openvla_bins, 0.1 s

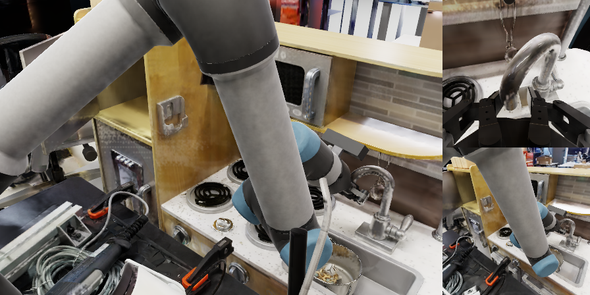R 291 104 905, 59 39 71, 59 39 -71, 32. Camera 656, 0 -87 -49

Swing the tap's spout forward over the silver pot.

131 131 122 126 109 119 97
